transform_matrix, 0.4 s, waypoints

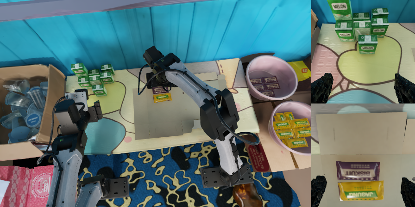R 426 -35 71, 23 -2 -97, -4 -100 1, 93. L 327 279 150, 76 0 -65, 0 -100 0, 79. Camera 33 24 872, 35 -2 -94, -10 -99 -2
right matrix: 0.973 -0.041 0.225 0.426 -0.038 -0.999 -0.017 -0.035 0.226 0.008 -0.974 0.071; gripper: 0.093
left matrix: 0.648 -0.004 0.761 0.327 -0.005 -1.000 -0.001 0.279 0.761 -0.003 -0.648 0.150; gripper: 0.079

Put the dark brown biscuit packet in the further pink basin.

right matrix: 0.972 -0.040 0.231 0.423 -0.039 -0.999 -0.011 -0.031 0.232 0.002 -0.973 0.070; gripper: 0.094
left matrix: 0.659 -0.004 0.752 0.325 -0.004 -1.000 -0.002 0.278 0.752 -0.002 -0.659 0.147
